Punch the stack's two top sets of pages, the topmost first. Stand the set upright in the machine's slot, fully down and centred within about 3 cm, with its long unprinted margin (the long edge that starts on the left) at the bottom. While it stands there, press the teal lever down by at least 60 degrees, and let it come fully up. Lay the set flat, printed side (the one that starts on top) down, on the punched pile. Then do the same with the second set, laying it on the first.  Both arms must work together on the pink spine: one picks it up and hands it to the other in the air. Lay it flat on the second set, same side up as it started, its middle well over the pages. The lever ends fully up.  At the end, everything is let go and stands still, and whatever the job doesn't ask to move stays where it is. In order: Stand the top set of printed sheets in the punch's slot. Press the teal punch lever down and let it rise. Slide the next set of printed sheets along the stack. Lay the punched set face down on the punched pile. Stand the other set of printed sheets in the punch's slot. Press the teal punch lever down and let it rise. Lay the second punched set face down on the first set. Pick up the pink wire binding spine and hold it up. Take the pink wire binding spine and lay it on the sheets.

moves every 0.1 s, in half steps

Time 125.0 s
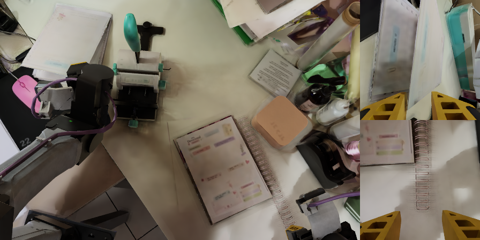C577 R564666235486593535593500536037 L439674320464558573497421561021

L518558490461526456505
L520552489461528456506
L522550487459528456500
L522544472455524465500
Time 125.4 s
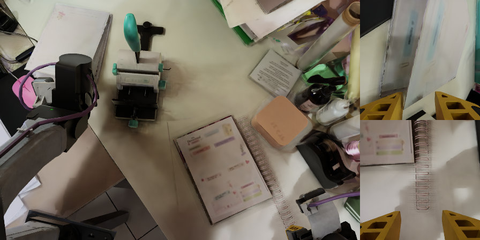C577 R564666235486593535593500536037 L440679321483574565487433573027

L525534459451518476500
L525518441449514483500
L519510430446510488500
L513486423454516498500
